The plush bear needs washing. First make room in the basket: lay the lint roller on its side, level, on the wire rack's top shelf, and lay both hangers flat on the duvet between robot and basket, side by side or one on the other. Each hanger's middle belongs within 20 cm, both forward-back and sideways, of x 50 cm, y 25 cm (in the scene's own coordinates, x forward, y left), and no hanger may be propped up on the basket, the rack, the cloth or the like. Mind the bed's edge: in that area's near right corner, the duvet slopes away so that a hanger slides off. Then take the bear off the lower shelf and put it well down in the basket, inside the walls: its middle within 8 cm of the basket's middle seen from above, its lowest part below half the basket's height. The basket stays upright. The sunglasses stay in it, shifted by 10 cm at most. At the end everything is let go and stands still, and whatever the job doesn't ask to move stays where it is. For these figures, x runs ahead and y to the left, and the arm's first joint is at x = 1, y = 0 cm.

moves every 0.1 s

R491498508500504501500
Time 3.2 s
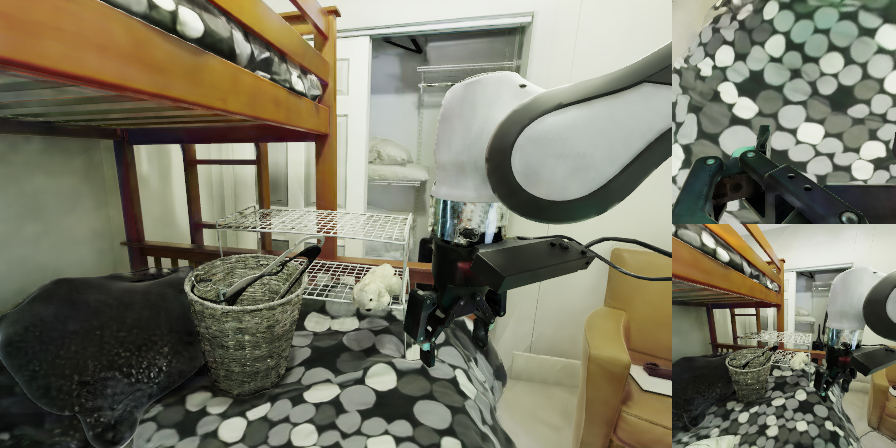C512 R540570349501600505409503459089e629463279

R483497516500509502500
R472495526500514504495
R464494534499517505495
R462495535498517504500
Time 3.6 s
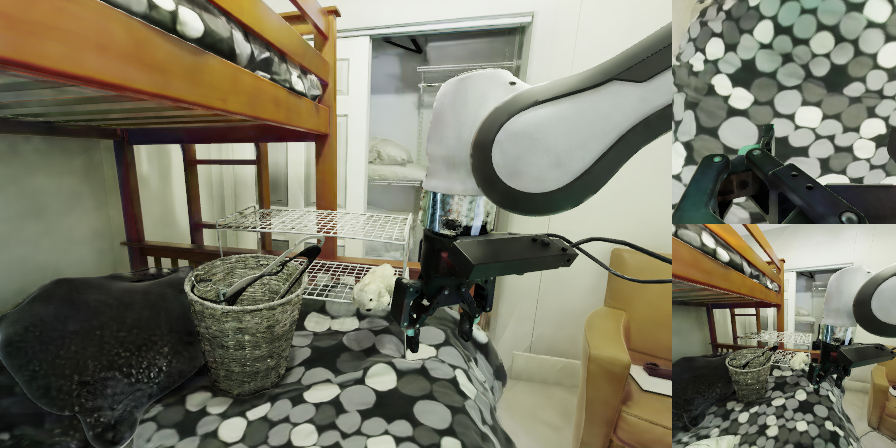C512 R535569355497600506405499470083e626462282

R459497537497518504500
R457497537497519504500
R457497537498519504500
R457496538498519504495
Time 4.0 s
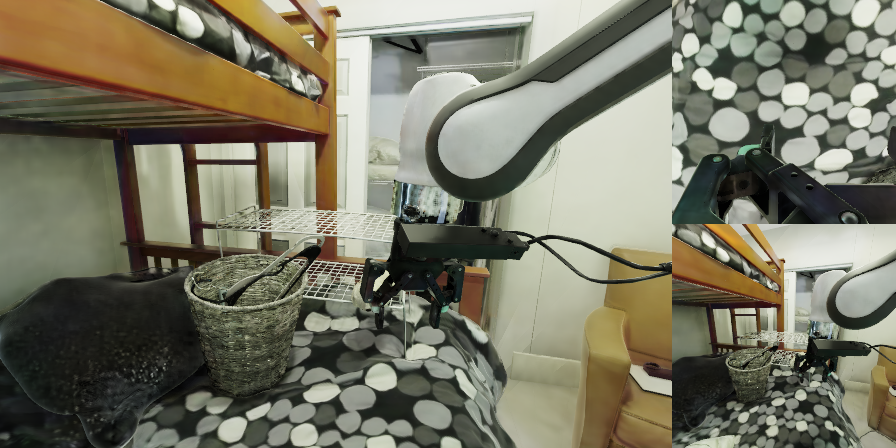C512 R525567364492600505401493487083e618460291

R457496539499519504495
R458496538499518503500
R457496539499518503500
R456496539498519504500
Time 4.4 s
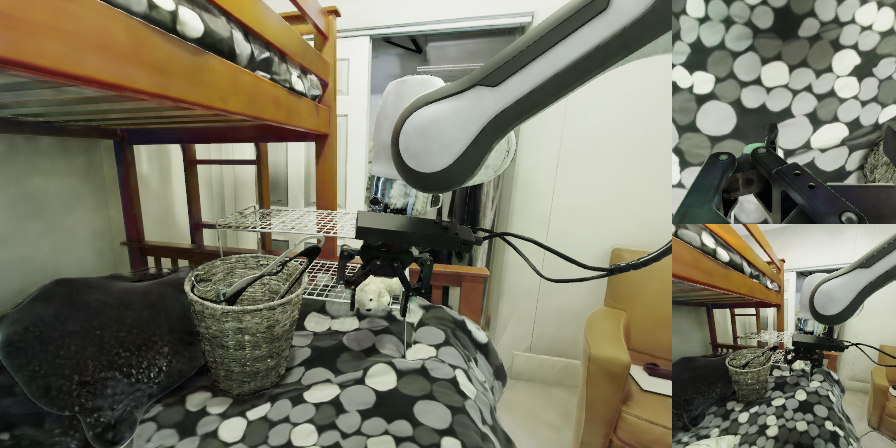C512 R515565373489599507401489505078e611460300

R457496539498518504500
R457496540498519505494
R456495541498519505494
R458495539499518505500
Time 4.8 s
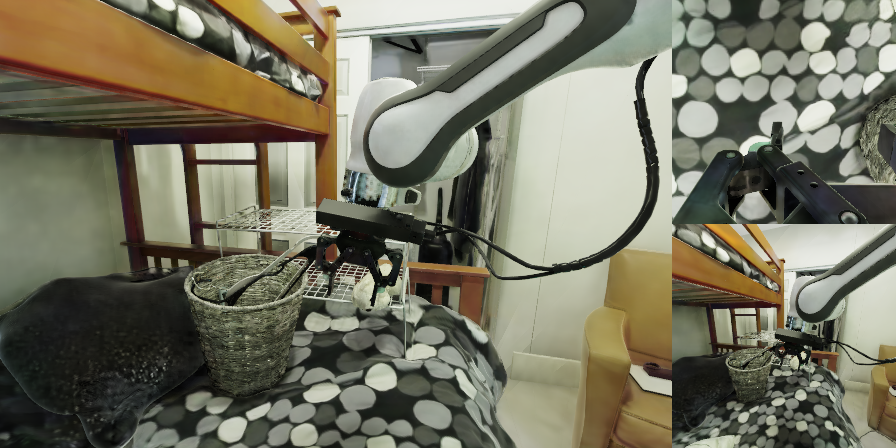C512 R505564383485599508404484523072e606461310

R457495539499518505500
R456495540499519505500
R457495539498519505500
R456495540498519505495
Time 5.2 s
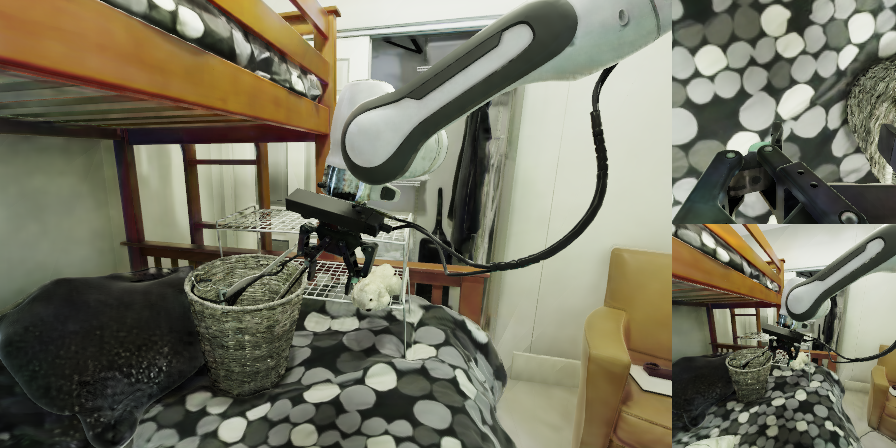C512 R495562393482598511411479540072e600464320

R455496540498519505495
R457496539498518505500
R456496538498518505500
R455496538498519505500
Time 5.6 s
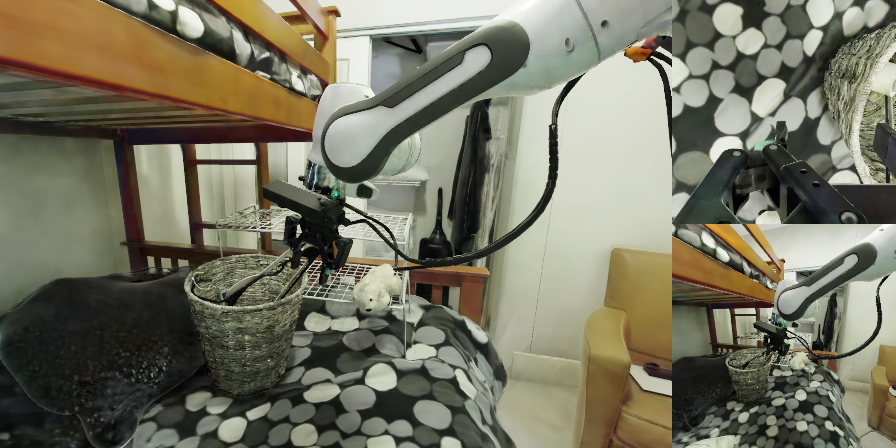C512 R485560403478597513420475555067e595468329

R457496538499518504500
R457496538499519504494
R458496539498519504494
R460496538498519503500
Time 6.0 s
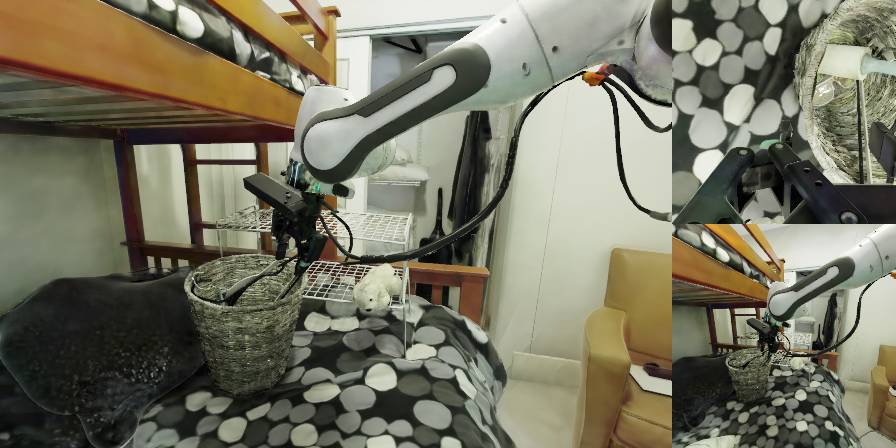C512 R474558412475595517433471568061e589474336

R462496537498518503500
R465496534499516502500
R468497530499514502500
R472497526499512501500
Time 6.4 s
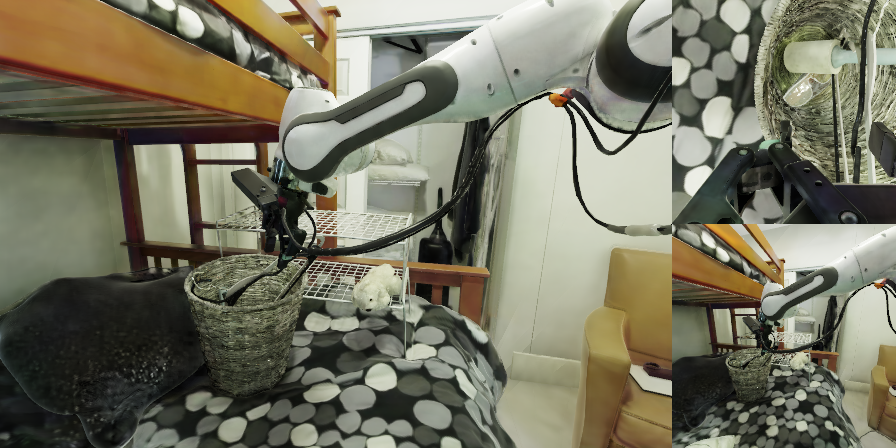C512 R466557420474595519445469577061e582480342

R477498522499510501500
R481498520500509500500
R484498517500507500500
R486498515500507500500
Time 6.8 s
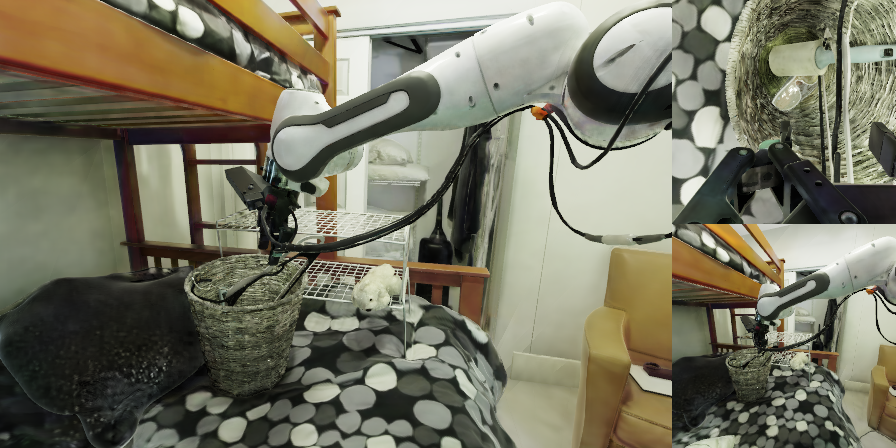C512 R462557424474594520451469581061e578485344

R487498514500506500500
R488498513500506500500
R488498513501506499500
R490498511501505499500
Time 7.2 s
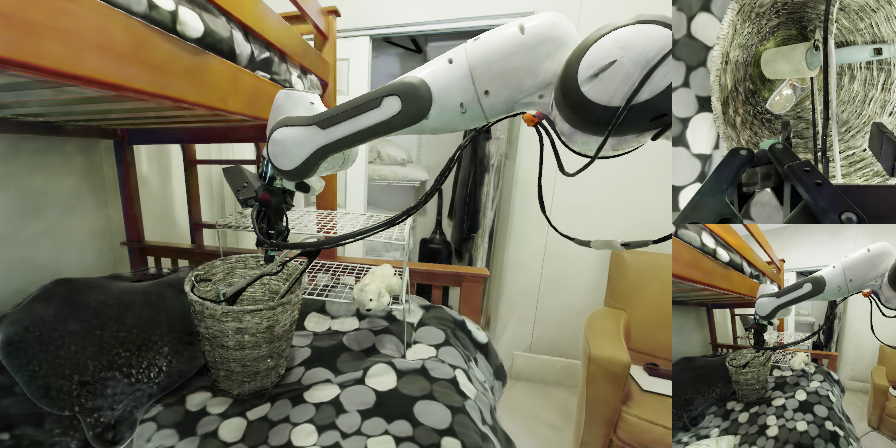C512 R459556426473594521454468583061e576487346

R492499509501504499500
R494499507500503499500
R497499506
R497499506
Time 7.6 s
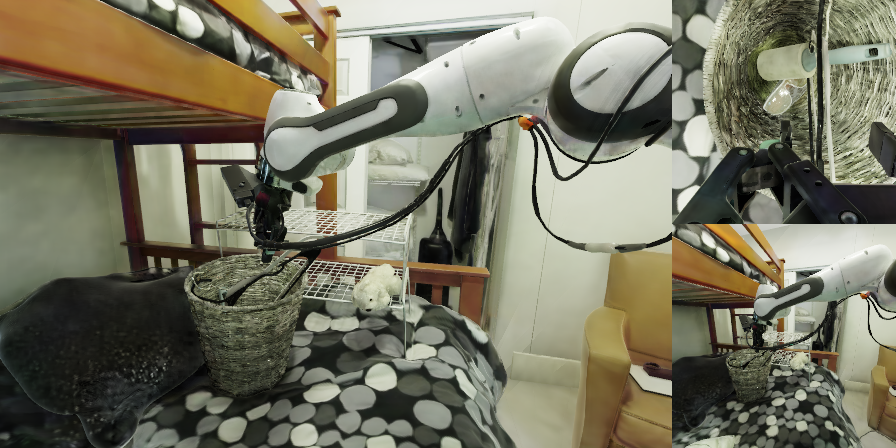C512 R458556427473594521456468584061e575489346

R497499505
R497499504
R497499503
R498500502
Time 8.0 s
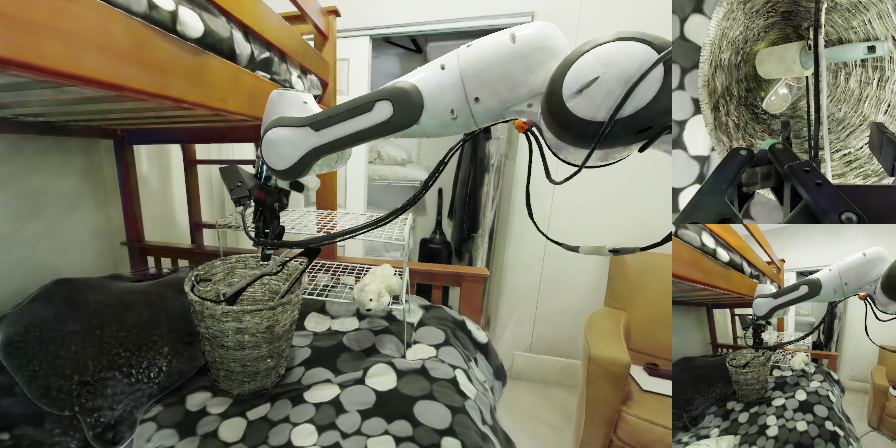C512 R458556428475594522457469585061e574490346

hold
hold
hold
hold
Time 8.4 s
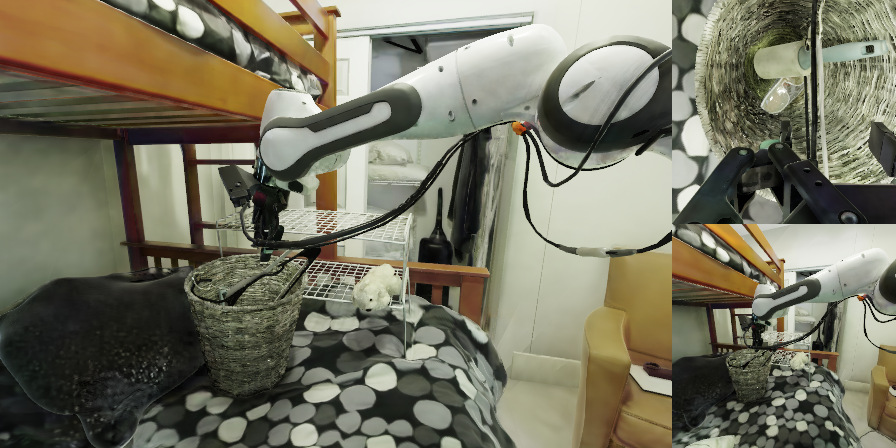C512 R457556428475594522457469585061e573491347

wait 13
R499512503501501499500
R497525507502502497500
R495534509502503497500
R491538511501503498500
R488535511
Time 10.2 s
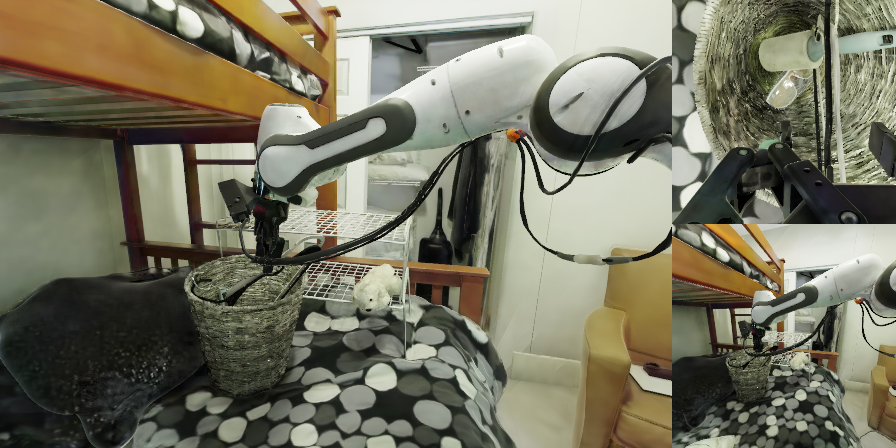C512 R458565429479595522457471585061e572493348

R486528513
R486521513502501502500
R486515513503501502500
R486512511503501502500
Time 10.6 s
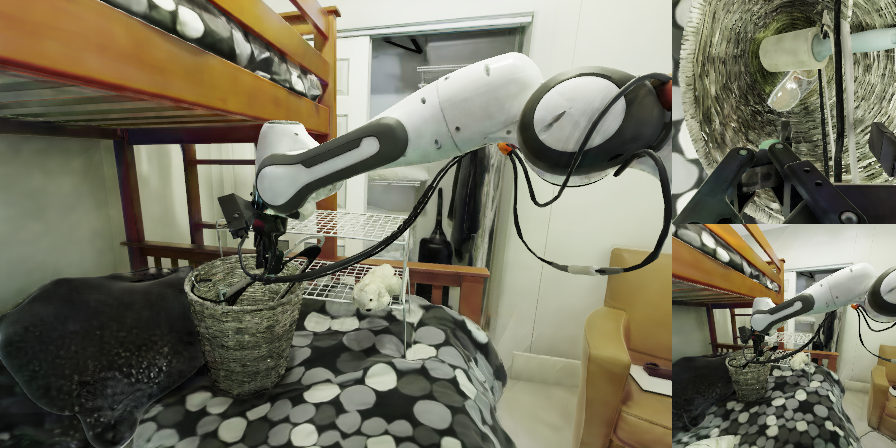C512 R458571431480595523457471585061e570497349

R486511510502501502500
R486511510
R487511510
R487511510502501502500
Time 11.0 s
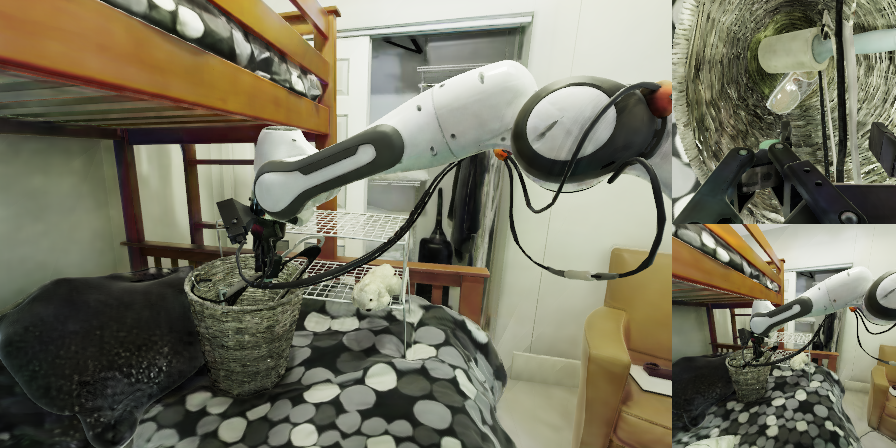C512 R457574431481595523457471585061e569498350

R488508510502501502460
R488505509502501502460
R489503508502501502460
R490502507502501502460
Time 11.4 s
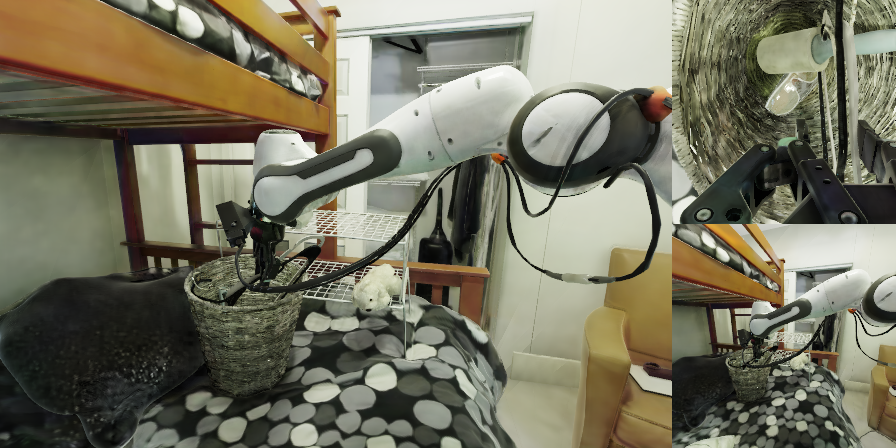C512 R456575432480595523457471585035e568500350

R490502507502501502461
R491503506501501502470
R493505505501501502479
R495506502500500501488
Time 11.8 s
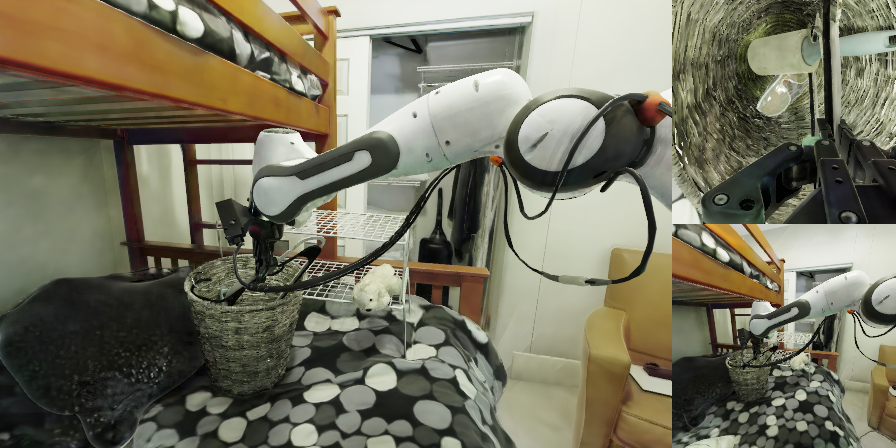C512 R455574434479595525458469585010e567501350

R495506499500500501490
R495506499500500501490
R496507499500500501490
R496507499
R496507499
R496507499
R496507499
R496507499
R496507499
R496507499
R496507499
R496507499
R496507499
R496507499
R496507499
R495504501499500499491
R495501503498501497491
R495497504497501495491
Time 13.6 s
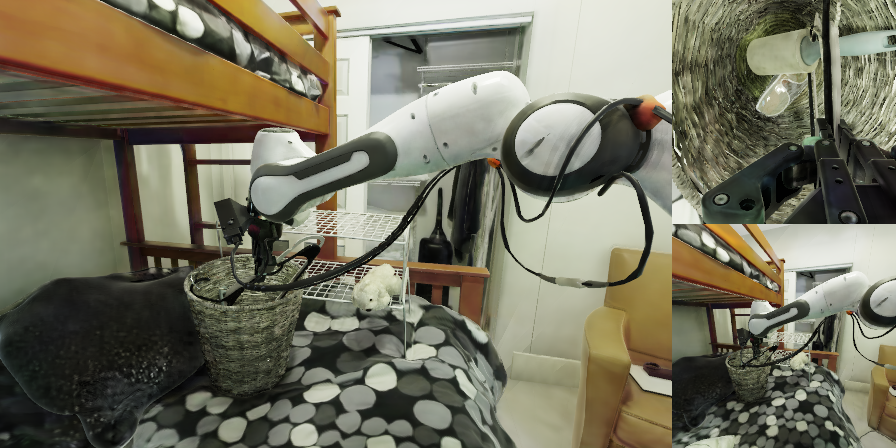C512 R454573434481595525459469586010e566503350

R495494505497501494491
R500487503498501495491
R504481502498500497491
R508474501
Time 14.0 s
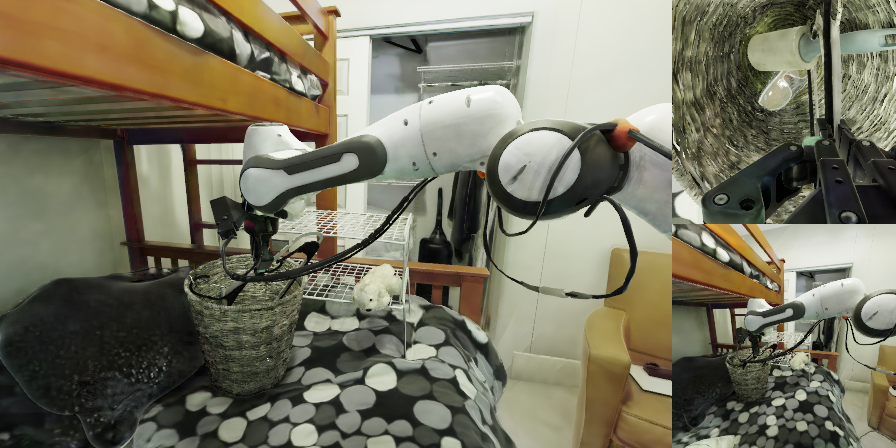C512 R454571435486596523459473587010e563508350

R511468499500498500491
R513464495
R516460491500497501491
R520458487499497501491
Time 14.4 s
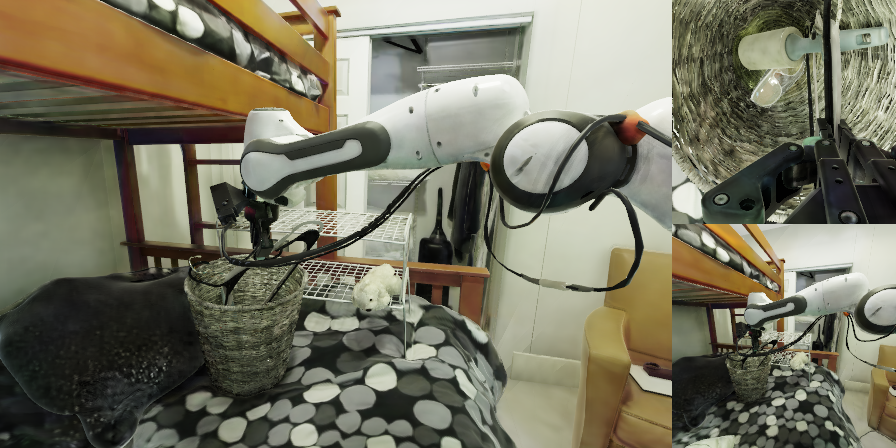C512 R454563435484595525460470587010e564505349

R523458484499497501491
R524459481498497502491
R524461478498497503491
R525463475498496504491
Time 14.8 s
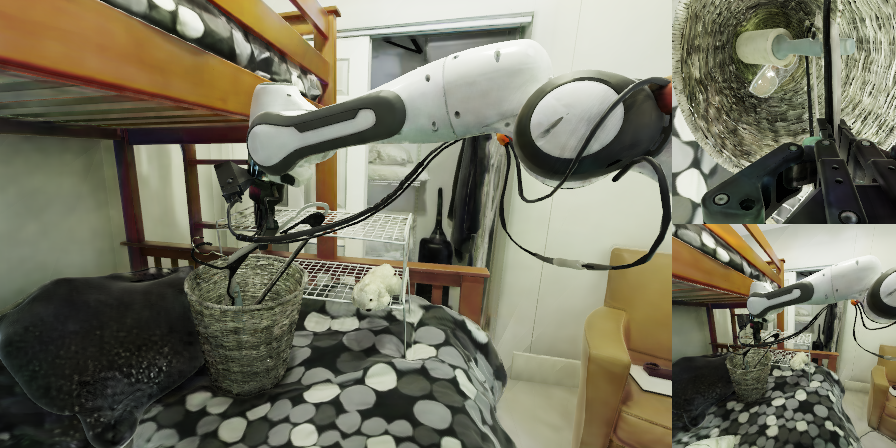C512 R458552433482595527460468586010e569496347

R526465472498496504491
R528466470498496504491
R529466468499496504491
R531465468499495504491
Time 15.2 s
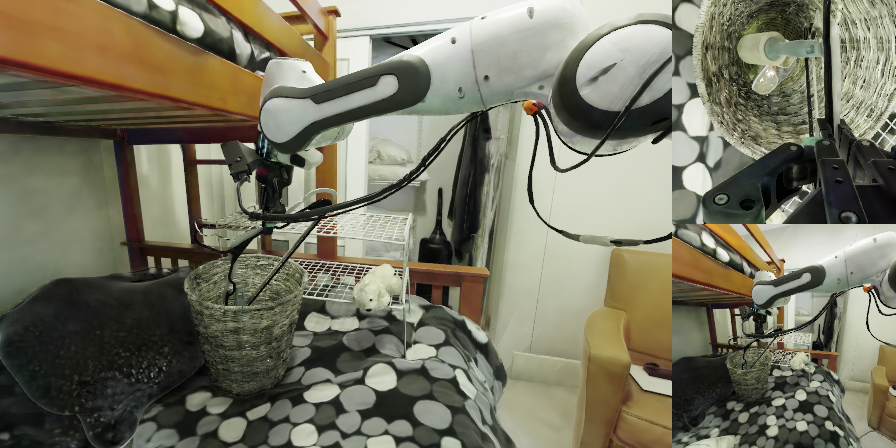C512 R462543429478594528461466586010e575486342

R533464468500495505491
R535463469500494506491
R537462470501494508491
R542461470503493511491
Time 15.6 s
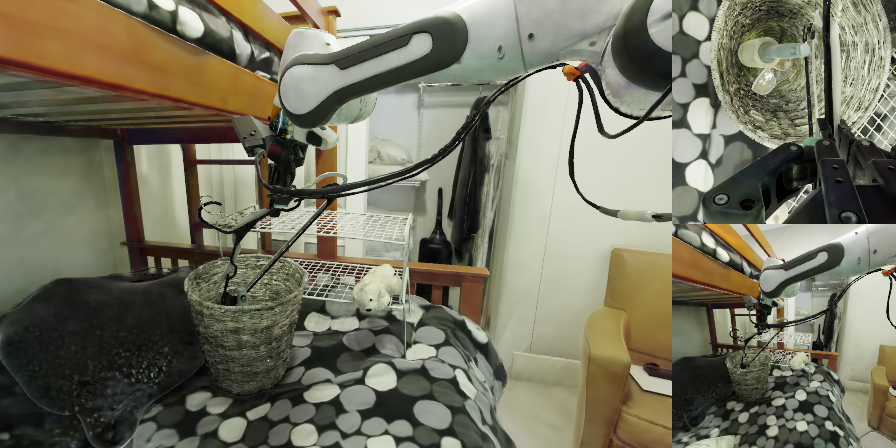C512 R467531424471591529462461584010e584476336

R548460469504492514491
R552465470502490516491
R555470472501488517491
R552480477497486517491
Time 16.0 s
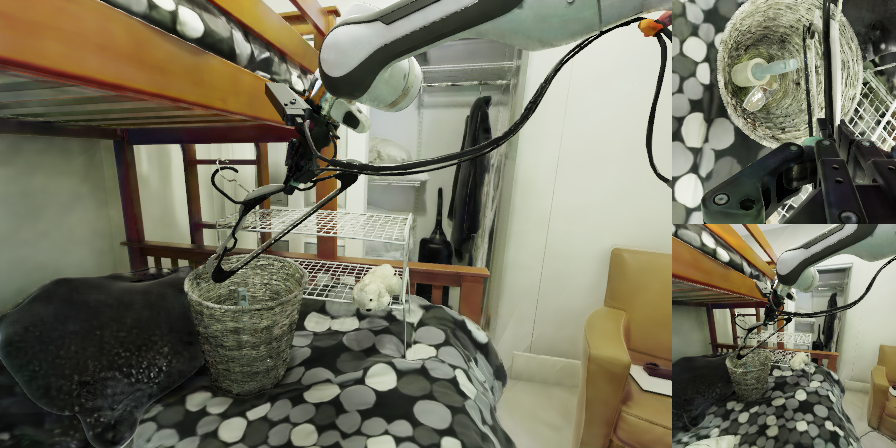C512 R476519420452584526462454580010e597466326

R548489481495484517491
R543500483494483517491
R539507485494483517491
R538518482494482516491
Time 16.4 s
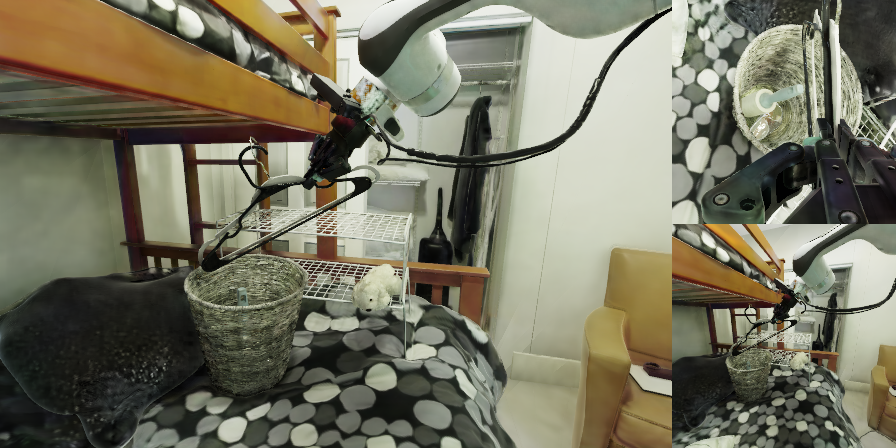C512 R485517417435575510458453578009e604463320

R537526477494480516491
R535534474495481515491
R533538473497482514491
R529537474498484512491
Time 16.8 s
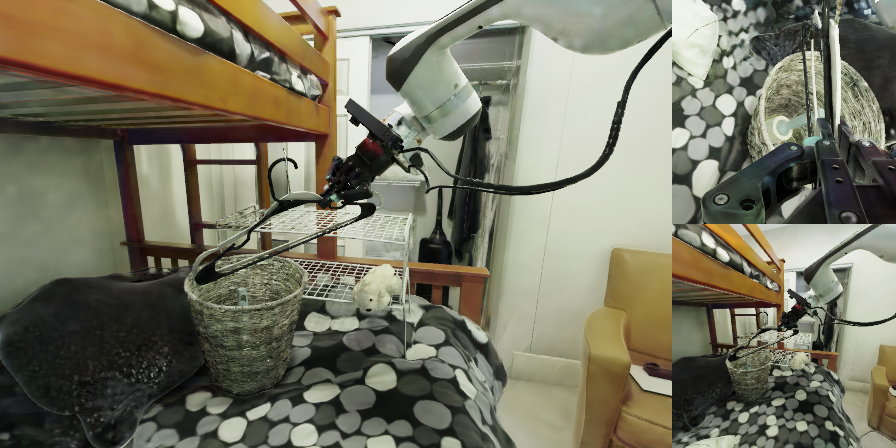C512 R492527413424565493451451572009e606462320

R527538474499486511491
R525538475500487511491
R525541477500487511491
R520532482500491509491
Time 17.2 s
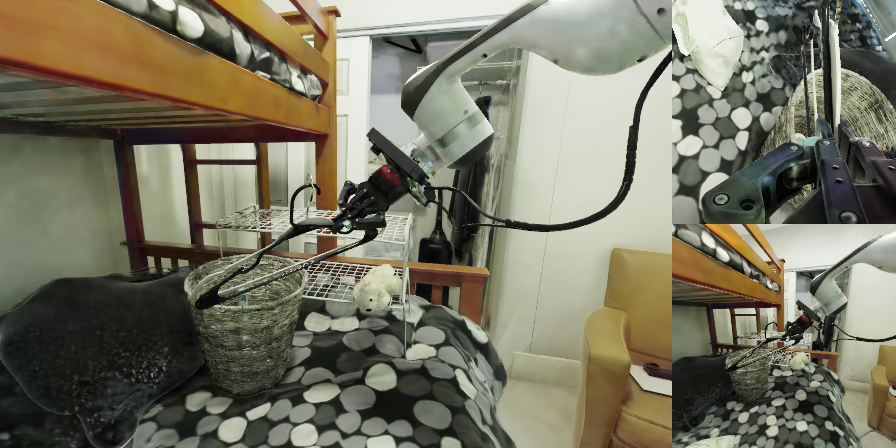C512 R498539408420558482447447566009e607463322

R520534484500492509491
R519535485501492509491
R520540483501492510491
R518532486501494508491
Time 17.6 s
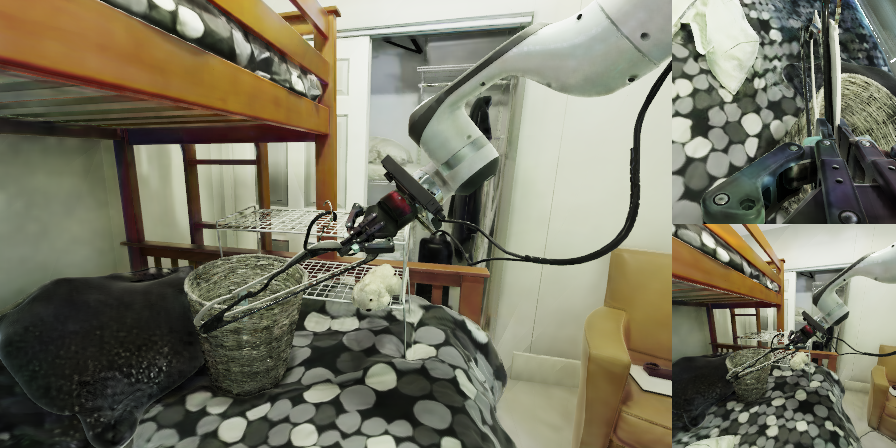C512 R501550405419553475445443561009e606464325

R518534487502495508491
R518534487502495509491
R519538486503495510491
R517531488502496508491
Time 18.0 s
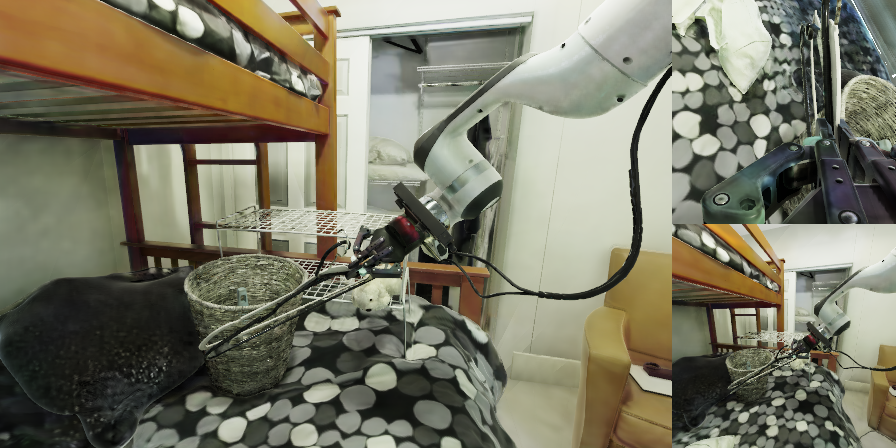C512 R505561402417548472445439557009e605465330

R518533489503497508491
R518535489503497509491
R519539487504497510491
R516531489503498508491
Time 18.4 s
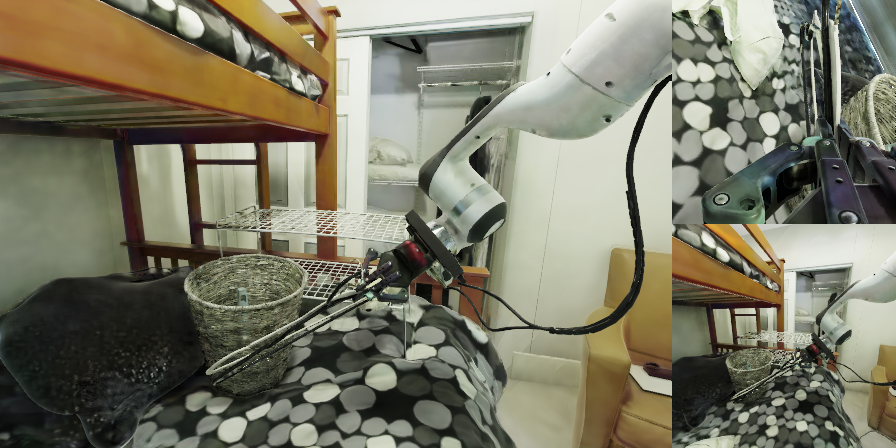C512 R508572401416545470446434552009e604468335

R517533489504498508491
R516533489504498508491
R518537487505498509491
R516529489504499508491
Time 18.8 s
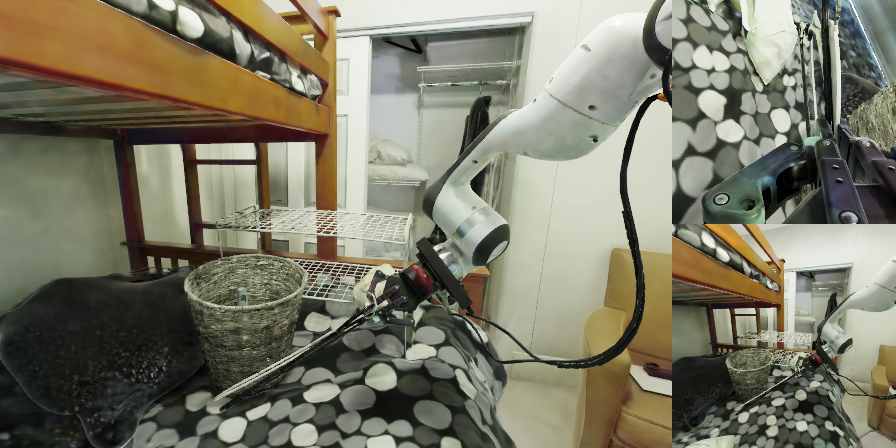C512 R511583399415542469448429548009e602471341

R517532489504500508491
R517533489505500508491
R518537488506500509491
R516529489505501508491
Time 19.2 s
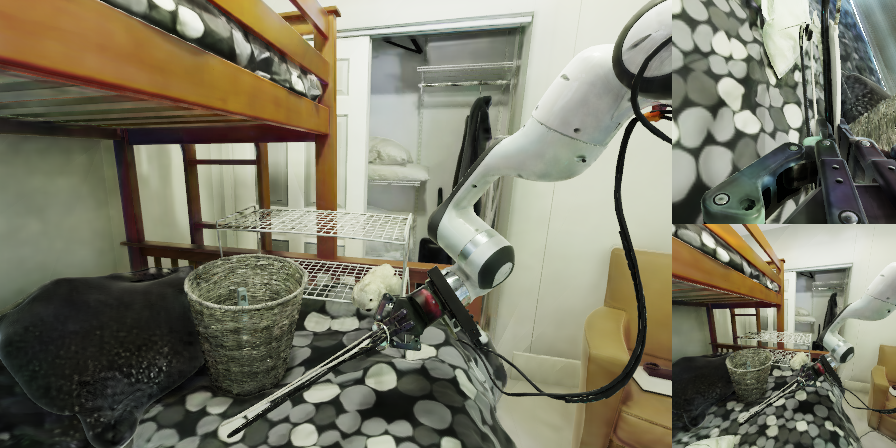C512 R515594397413540470450425543009e601475347

R516531489505501508491
R516532489505501508491
R516534489506501508491
R515533490505502508491
